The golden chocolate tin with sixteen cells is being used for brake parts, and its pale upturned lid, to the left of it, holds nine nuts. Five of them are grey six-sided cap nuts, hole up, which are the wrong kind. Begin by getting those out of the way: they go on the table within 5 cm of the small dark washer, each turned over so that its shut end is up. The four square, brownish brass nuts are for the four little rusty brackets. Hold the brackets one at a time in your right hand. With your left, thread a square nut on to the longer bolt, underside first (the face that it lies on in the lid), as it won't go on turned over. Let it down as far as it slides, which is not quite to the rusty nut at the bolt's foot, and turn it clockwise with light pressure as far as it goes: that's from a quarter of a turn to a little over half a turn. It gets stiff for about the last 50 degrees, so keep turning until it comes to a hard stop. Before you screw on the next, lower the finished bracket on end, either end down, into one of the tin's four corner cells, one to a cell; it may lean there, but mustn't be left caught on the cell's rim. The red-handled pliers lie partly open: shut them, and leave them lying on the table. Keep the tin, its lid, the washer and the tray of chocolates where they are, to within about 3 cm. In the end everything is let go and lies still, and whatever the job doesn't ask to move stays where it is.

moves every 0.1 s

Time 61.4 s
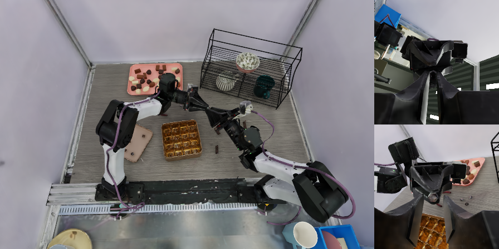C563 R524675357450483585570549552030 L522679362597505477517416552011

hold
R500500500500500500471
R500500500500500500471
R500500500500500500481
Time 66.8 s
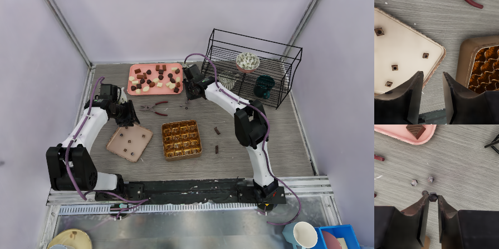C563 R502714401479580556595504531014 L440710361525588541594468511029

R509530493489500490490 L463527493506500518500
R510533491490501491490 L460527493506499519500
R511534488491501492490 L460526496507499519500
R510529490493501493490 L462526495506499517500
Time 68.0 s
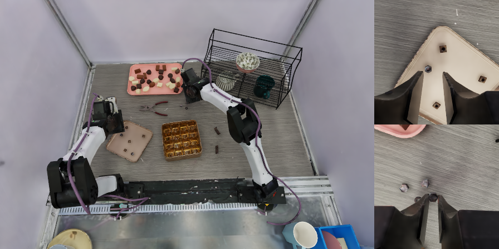C563 R503725402484585550595500531014 L419721361496581559599496512029

R508521491496501496490 L496525492497501502500
R508521491495501496490 L496526492496501502500
R508520491495500496490 L497525491495501502500
R508520490495501496490 L497523491495501502500
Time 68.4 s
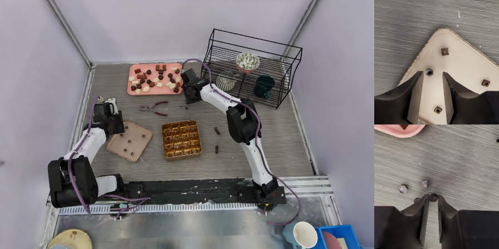C563 R503726402484585550595499531014 L418723362495580560599497512029

R508519491495501496490 L498521490494501501500
R508517491496501497490 L498521489494501501500
R508517491496501497490 L499521488493501501500
R508516491496500497490 L499521488493501501500
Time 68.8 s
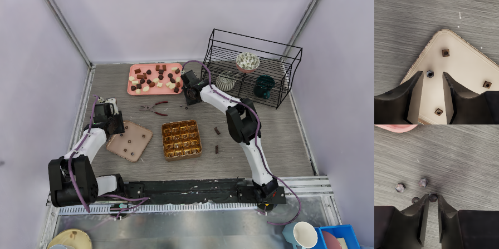C563 R504729400486586549595499531014 L418724361495580560599497512029

R506510494497500498490 L499518489494500501500
R503504498 L499511493496500501500
R502501499 L499503498
R502501499
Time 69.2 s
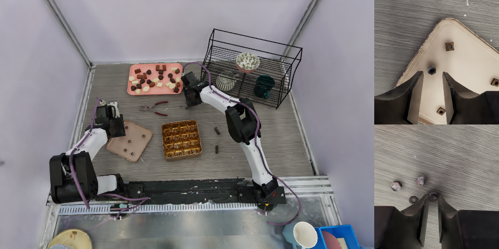C563 R504730400486587548595498531014 L418728359494583556599499512029

R502501499
R502501499
R502501499
R502501499
R502501499
R502501499
R502501499
R502501499
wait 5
L499503500
L499506500500498500500
L499508500
L499510500
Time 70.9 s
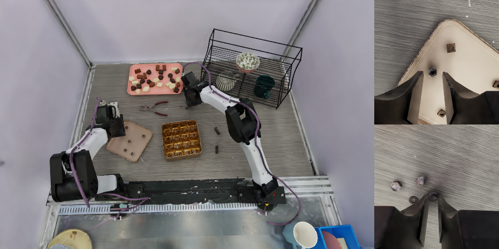C563 R504730400486587548595498531014 L417729359494583556599499512029

L499511499
L499510500
L500508500
L500505501
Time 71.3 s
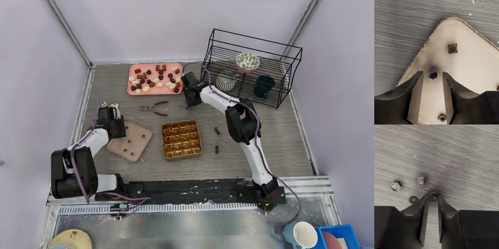C563 R504730400486587548595498531014 L417732359493583555599500512029

L500503500
L500502500
L500502499
L500503498
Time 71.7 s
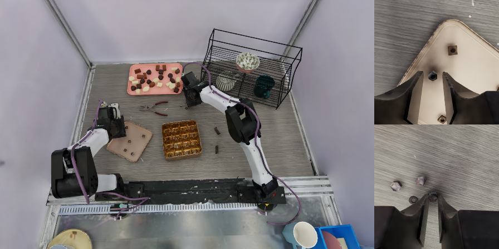C563 R504730400486587548595498531014 L417732359493583556599500512029

L500503498
L500502498
hold
hold
